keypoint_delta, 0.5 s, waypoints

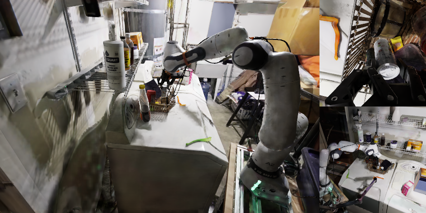R 62 489 1050, -6 97 22, -97 0 -26, 41. Camera 630, 3 53 85, 100 -6 0

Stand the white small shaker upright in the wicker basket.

R497541504462497498539498520
